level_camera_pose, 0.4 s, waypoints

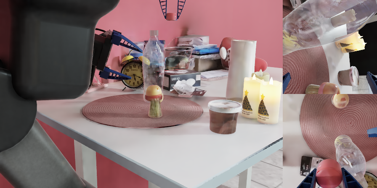R 90 -18 923, -2 100 1, -99 -2 14, 32. L -28 130 927, 93 36 2, 34 -85 -40, 100. Camera 270, 0 24 97, 100 0 0
R522496481498600501401498514032 L493533482593536502534415460100

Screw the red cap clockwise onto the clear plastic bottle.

R522497481500600501401500513016 L494532489593531517528467410101
